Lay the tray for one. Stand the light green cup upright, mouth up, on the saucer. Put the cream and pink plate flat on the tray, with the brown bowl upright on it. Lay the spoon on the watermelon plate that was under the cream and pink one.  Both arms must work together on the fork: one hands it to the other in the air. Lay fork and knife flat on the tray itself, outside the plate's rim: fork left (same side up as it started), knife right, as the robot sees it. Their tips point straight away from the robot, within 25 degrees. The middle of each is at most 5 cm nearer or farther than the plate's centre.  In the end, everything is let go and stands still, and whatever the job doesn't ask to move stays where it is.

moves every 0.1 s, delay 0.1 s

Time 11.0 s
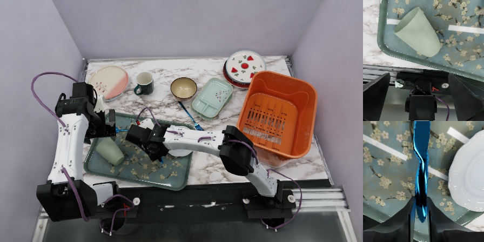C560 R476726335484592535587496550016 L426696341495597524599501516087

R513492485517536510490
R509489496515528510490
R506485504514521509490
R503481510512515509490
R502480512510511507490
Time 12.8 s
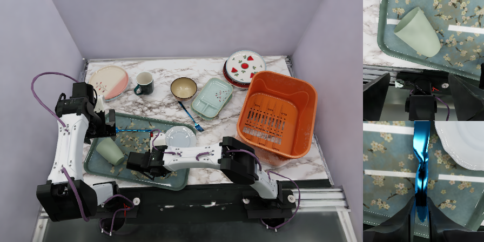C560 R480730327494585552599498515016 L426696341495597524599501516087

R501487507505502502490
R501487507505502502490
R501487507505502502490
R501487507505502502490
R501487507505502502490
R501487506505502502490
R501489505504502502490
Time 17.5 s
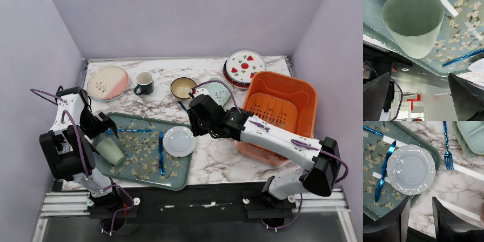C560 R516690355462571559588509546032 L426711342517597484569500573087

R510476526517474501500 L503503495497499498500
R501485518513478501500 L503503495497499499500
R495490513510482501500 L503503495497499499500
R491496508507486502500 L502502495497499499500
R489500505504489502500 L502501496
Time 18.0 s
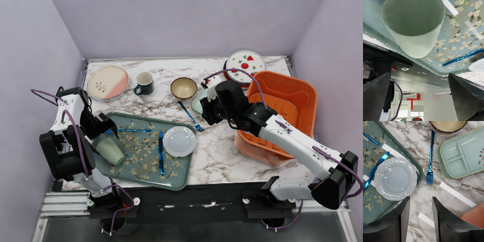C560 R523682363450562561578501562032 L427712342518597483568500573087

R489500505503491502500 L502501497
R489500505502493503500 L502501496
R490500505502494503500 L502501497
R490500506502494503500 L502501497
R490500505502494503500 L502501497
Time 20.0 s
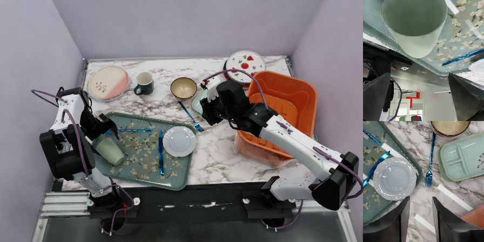C560 R523682363449561561576499565032 L427712341518597482568501573087

R490501505501494503500
R490500505501495503500
R490501505501495503500
R491501505501495503500
R490500505501495503500 L500502500
R490500505501495503500 L500504500
R490501505501495503500 L500511500
R490500505501494503500 L499517501
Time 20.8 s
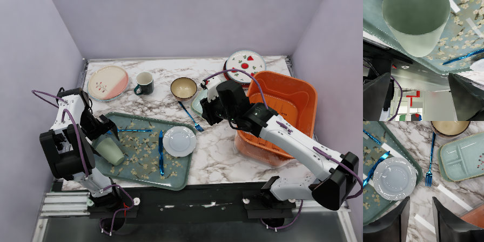C560 R523682363449561561576499565032 L427713340519596480568502573087

R490500505501494503500 L498525503
R490500505501494503500 L497530505503501501500
R490501505501495503500 L496533508504501501500
R490501505501495503500 L496533510505501501500
R491501505501495503500 L495531511506501502500
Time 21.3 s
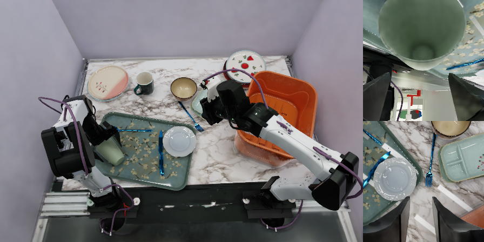C560 R523681363448560560575499566032 L428721337520595477568503573087

R492502504501496502500 L495529512506501502500
R492503504500496502500 L495525512506501502500
R493503503500496502500 L495522512505501502500
R493503503500496502500 L496516511505501502500
R493503503500496501500 L496512510505501501500
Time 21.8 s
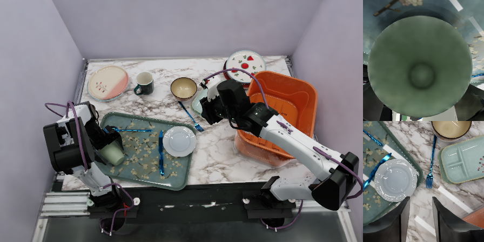C560 R523681364447560560575499566032 L428730337520595478568503573087

R493504503500496501500 L496508509504501501500
R493503503500496501500 L497506508504501501500
R493503503500496501500 L497504507503501501460
R493503503500496501500 L497503507503501501460
R493503503500497502500 L497503506503501501460
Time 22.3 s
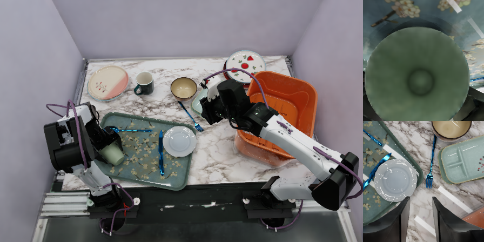C560 R523681364447560560575499567032 L428732338520596479568502573073

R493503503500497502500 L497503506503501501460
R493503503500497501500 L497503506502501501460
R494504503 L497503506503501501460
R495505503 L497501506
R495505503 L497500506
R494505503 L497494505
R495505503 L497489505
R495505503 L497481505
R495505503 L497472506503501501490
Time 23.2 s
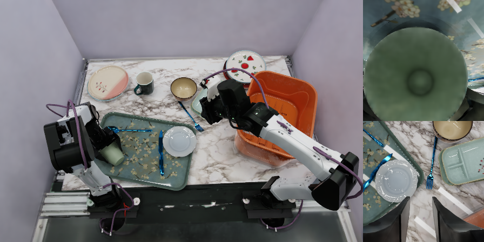C560 R522681364446559560574499567032 L428731338520596478568503573069

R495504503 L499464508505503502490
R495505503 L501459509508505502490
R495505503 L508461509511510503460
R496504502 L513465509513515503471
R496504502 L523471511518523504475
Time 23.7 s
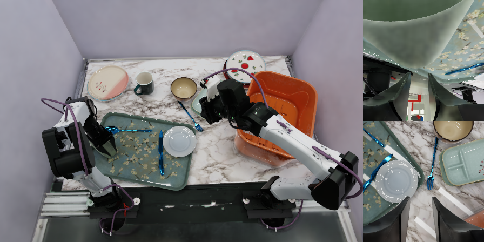C560 R522681364445559560573500568032 L429722339518597482570500571018

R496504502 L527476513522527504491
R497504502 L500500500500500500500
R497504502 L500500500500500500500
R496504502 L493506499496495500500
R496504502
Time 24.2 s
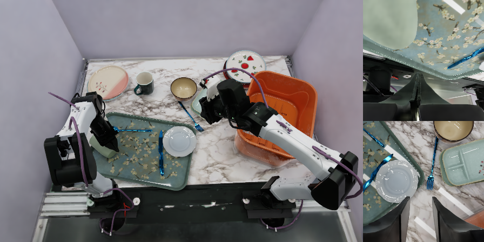C560 R522681364445559560573500568032 L435718339516598486579496562000

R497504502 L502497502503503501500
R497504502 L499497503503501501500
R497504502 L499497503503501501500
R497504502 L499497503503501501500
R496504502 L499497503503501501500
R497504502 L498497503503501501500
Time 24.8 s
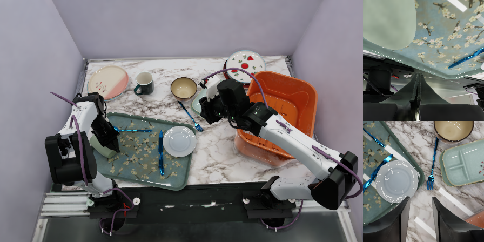C560 R522681364445559559573500568032 L436718339516598485580496560000

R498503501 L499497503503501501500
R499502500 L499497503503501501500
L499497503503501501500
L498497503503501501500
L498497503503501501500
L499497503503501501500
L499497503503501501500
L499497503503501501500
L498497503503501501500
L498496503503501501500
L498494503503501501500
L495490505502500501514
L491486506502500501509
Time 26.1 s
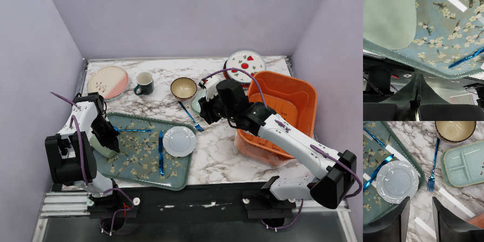C560 R521682364444559559573500569032 L436718339516598485580496560000

L482481513502498502534
L473478519501496502524
L467481521500495502540
L464485520497495502529
L465491516496496502540
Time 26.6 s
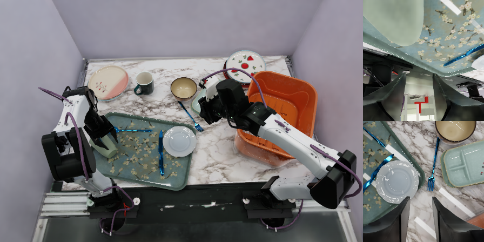C560 R521682364444559559573500569032 L429712343517598486574496567048

L466494515496497502529
L473498511497499502522
L479500508498500502508
L486500505499502503500
L489500504500502503500
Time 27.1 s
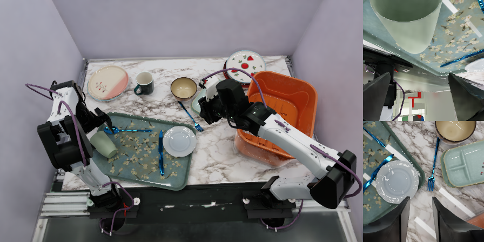C560 R521682364444559559573500569032 L421711348520596483569499572087

L491499504501503503500
L491499504501503503500
L491499504501503503500
L491499504501503503500
L491499504501502503500
L491499504501502503500
L492499503501502503500
L493499503501502502500
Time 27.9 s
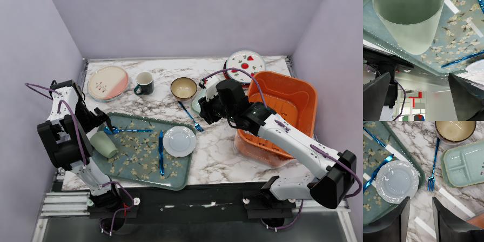C560 R521682364444559559573500569032 L420711348519596482570499572087

L493499503501502502500
L494499503
L494499503
L494499503
L494499503
L494499503
L494499503
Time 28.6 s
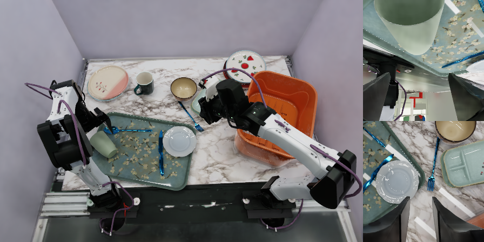C560 R521682364444559559573500569032 L420711348519597482570500571087

L496500502
L498500501
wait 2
L499502500
L499504500
L498512500
L498519500
L497530500
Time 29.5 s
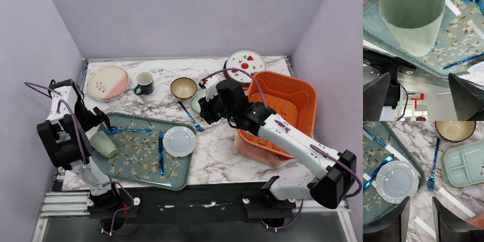C560 R521682364444559559573500569032 L418712349517597483571500571087

L497537499500499500500
L497540500
L497539502
L498536503
L498534504503500501500
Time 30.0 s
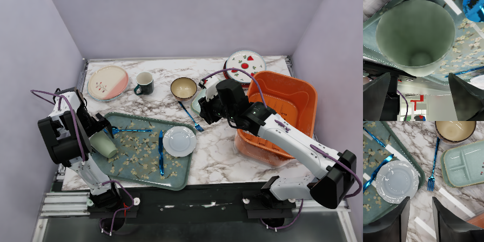C560 R521682364444559559573500569032 L418723348518596481570501571087

L499529503
L499526503
L500520502
L500516501
L501511499
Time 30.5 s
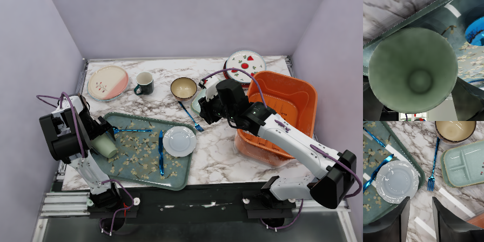C560 R521682364444559559573500569032 L417731349518597482570500571087

L501509498
L502507497500499500460
L502507497500499500460
L502507496499499500460
L502506496499499500460
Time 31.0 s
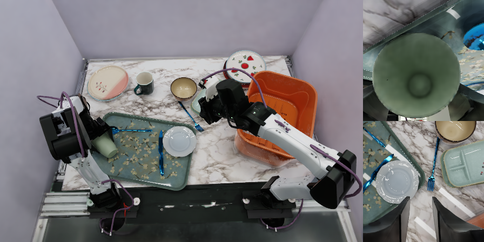C560 R521682364444559559573500569032 L417732349517597484570500571071

L502506496499499500460
L502506496499499500460
L502506496
L502506496
L502506496
L502506496
L502506496
L502506496
L502506496
L502506496
L502505496
L502503496
L502498496
L502493496
L502484497
L502475497
L505465497501501500490
L506457501504503501490
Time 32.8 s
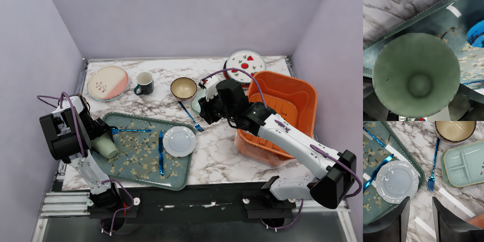C560 R521682364444559559573500569032 L417730348518597481570501571071

L514455503509508502490
L521456504512513503490
L532463504517520504490
L538469504521525504490
L545477504525530504490
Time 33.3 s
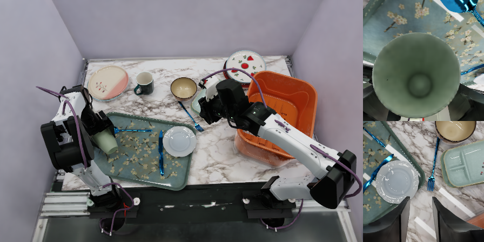C560 R521682364444559559573500569032 L423718350512599490579497562071

L550484505528533504490
L553488510532535503490
L554489515535536501490
L554488519537535499490
L555486522539535497490
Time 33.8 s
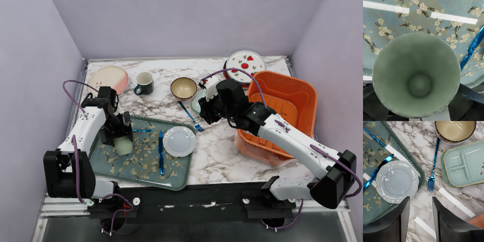C560 R521682364444559559573500569032 L443714347510598515597487520071

L559485524540534495490
L562483525542533493490
L566480527544532491490
L569477528545531488490
L572472529546529485490
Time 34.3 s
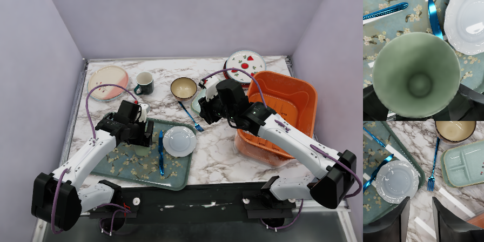C560 R521682364444559559573500569032 L464714348528586543594484470071

L575468530547528483490
L573466530546525481490
L570464529544522480490
L560464527539517480490
L553465524535514481490
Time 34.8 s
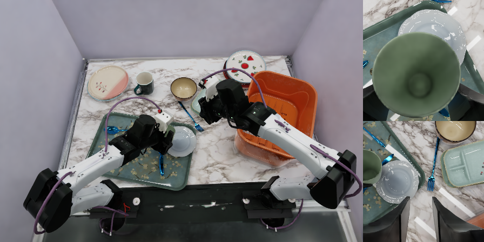C560 R521682364444559559573500569032 L486716351555561557576492436071

L541466520529510483490
L532466517524508485490
L523467514519505487490
L517469511515503489490
L514473507512503491490
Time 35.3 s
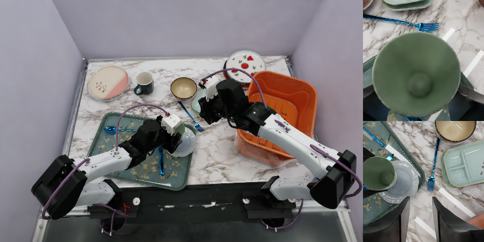C560 R521682364444559559573500569032 L495715356565544562569499428071

L511476505510502493490
L510479504509502493490
L510480503508502494490
L510480503508502494490
L510481503507502494490
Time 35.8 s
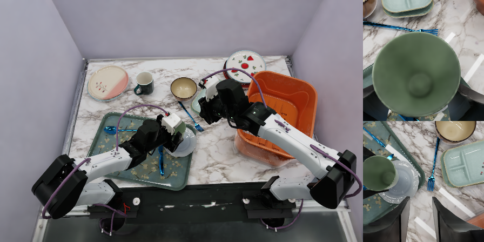C560 R521682364444559559573500569032 L496713357566541563569499427071

L509481504507502494490
L509481504507502494490
L509481504507502494490
L509480504508502494490
L509480504508502494490
L509480504508502494490
L509480504507502494490
L509481504507502494490
L508481504507502494490
L508482504507502494490
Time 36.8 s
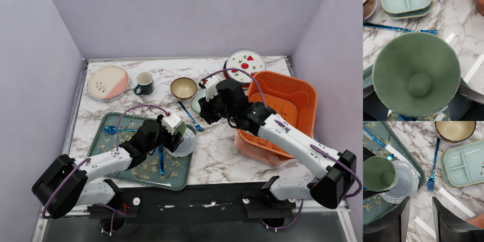C560 R521682364444559559573500569032 L497713357567540563569500427071

L507482504507501494490
L507483503506501494490
L507484503506501495490
L507485503506501495490
L506485502505501495490
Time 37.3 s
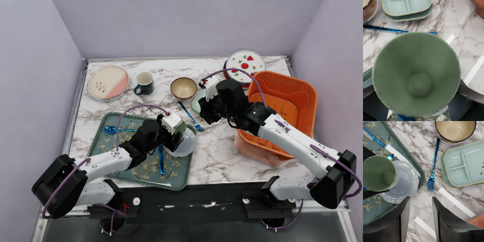C560 R521682364444559559573500569032 L497712357567539563568500427071

L507485502505502495490
L507485502505502495490
L507485502505501495490
L506485503505501495490
L507487503505501495490
L508489502505501495490
L509493503505501495490
L510498502505501495490
L511501502505501495490
L512502503506501494490
L511498504507501493490
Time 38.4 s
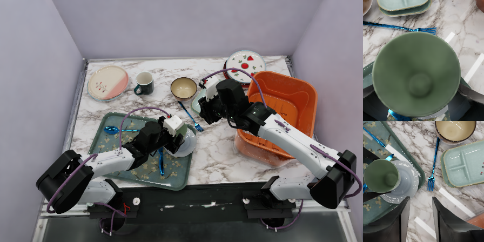C560 R521682364444559559573500569032 L498717356567541562568500426071

L510495505507501493490
L509491506507500492490
L509490506507500493490
L507494504506500494490
L506498502505500495490
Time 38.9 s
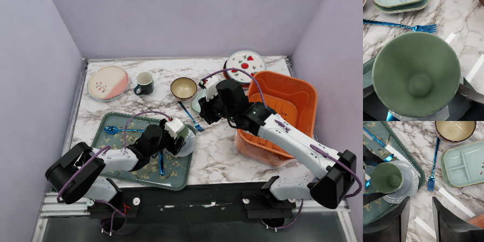C560 R521682364444559559573500569032 L499721357568539562568501426071

L504502500503501496490
L502506498501501498490
L500509497
L499511495
L499511495498501501490
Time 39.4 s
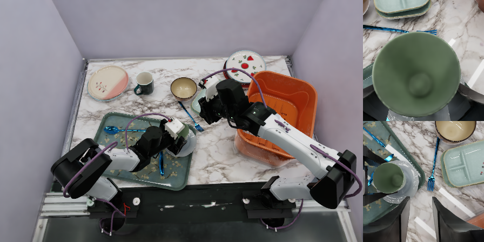C560 R521682364444559559573500569032 L500721358569534564568501426071

L498512494497501502490
L498512494497500503490
L498512494497500503490
L498512494497501503518
L497512494496501503518
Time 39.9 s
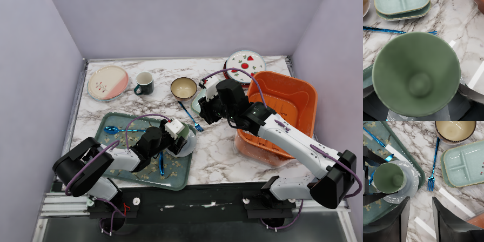C560 R521682364444559559573500569032 L500721358569533564568501426071

L497512494496501503518
L499506495
L502500497
L502498498
L502497499
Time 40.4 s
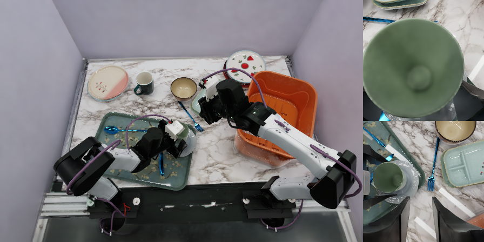C560 R521682364444559559573500569032 L499725357568538563568501426087

L501497498
L500496497
L498494495
L495491492
L492485489502500497500
L489479487503500496500
L486477484503501496500
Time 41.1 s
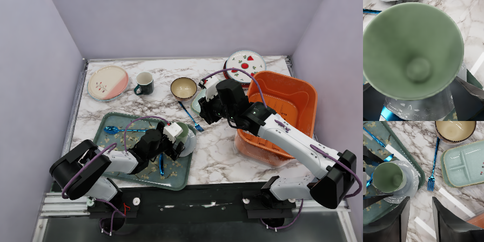C560 R521682364444559559573500569032 L496725354567539563568501426087

L483478482502501497500
L482477481
L481476481
L483471483
L485470484497501502500
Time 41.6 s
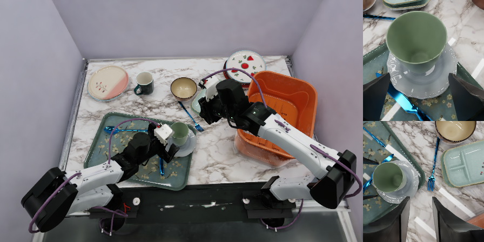C560 R521682364444559559573500569032 L490715349568534565569501427087

L489467489494500502500
L492460495492498501500
L491464500487493499494
L489471502482488498494
L486484505475481496488
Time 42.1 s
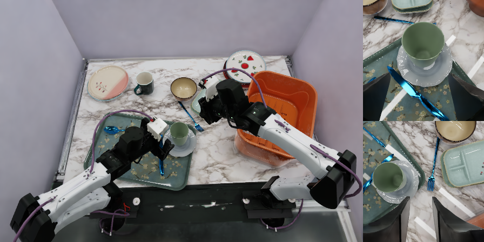C560 R521682364444559559573500569032 L486702347565539565571498430085

L483493508471475495492
L479505512467469494486
L476510513466464493491
L476511514467460492486
L476509515469458492491
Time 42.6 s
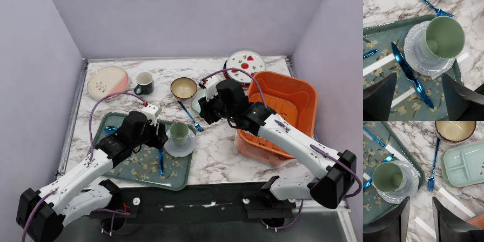C560 R521682364444559559573500569032 L479703350545562564589477460066

L477507516472456492485
L476507517474454493491
L476507517477452494485
L475508517479451495491
L475508517481450497486
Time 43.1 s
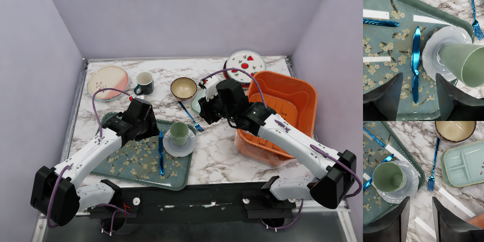C560 R521682364444559559573500569032 L470710356517583553593469518046

L474508517482449499492
L473508518484448501490
L472508517486447503495
L470509516488446506494
L469510515489447508500
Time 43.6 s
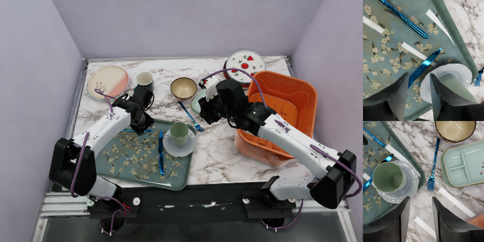C560 R521682364444559559573500569032 L462716363489594533567482572031

L470510514491450510500
L471511512492454511500
L475509508494462511500
L478507505496468510500
L482504502498476508500
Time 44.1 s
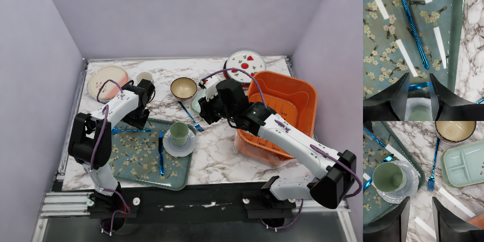C560 R521682364444559559573500569032 L454724370468594508520499598029

L485502501499482507500
L489499501500488506500
L491497501500492505500
L492495500500495504500
L493494500500496504500
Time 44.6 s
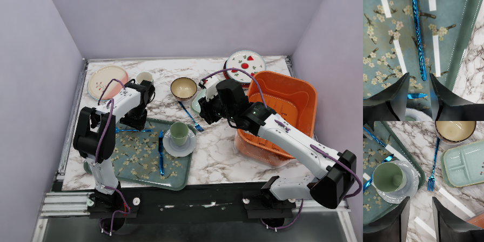C560 R521682364444559559573500569032 L452726371464593502508501600029

L493494500500497503500
L493494500500497503500
L493494500500497503500
L494494500500497503500
L494494500500497503500
L494494500500497503500
L494494500500497503500
L494494500500497503500
L494495500500498503500
L495497499500498503500
